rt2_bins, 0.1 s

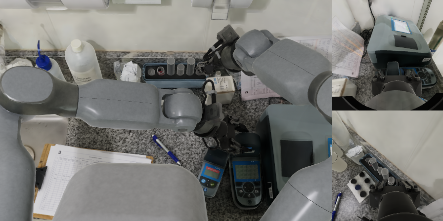R 616 -169 107, 35 36 -87, 71 -70 0, 32. L 376 -298 100, 1 -71 -71, -100 -2 1, 54. Camera -6 -72 1183, 40 1 -92, 2 -100 0

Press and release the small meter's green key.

0 128 128 128 128 128 128 144 128 128 128 128 128 128 88
